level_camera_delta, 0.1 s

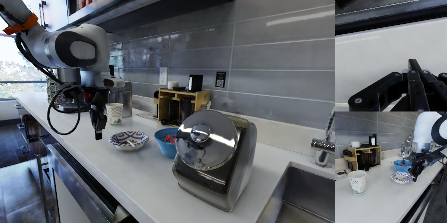R -231 218 554, -1 100 -1, -59 0 81, 1. Camera 280, 1 22 98, 100 -3 0

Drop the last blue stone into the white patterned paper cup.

R499499497501499500499
